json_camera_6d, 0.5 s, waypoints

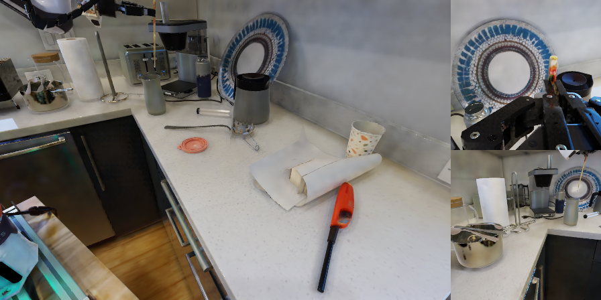R -257 -482 770, 95 1 31, 24 61 -76, 6. Camera 405, 0 -84 -55
{"arm": {"position": [-0.257, -0.482, 0.770], "rotation": [0.191, -0.794, -0.577, 0.239, 0.607, -0.758], "gripper": 0.006}}

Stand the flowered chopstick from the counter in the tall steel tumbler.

{"arm": {"position": [-0.268, -0.488, 0.802], "rotation": [0.159, -0.847, -0.507, 0.325, 0.530, -0.783], "gripper": 0.000}}
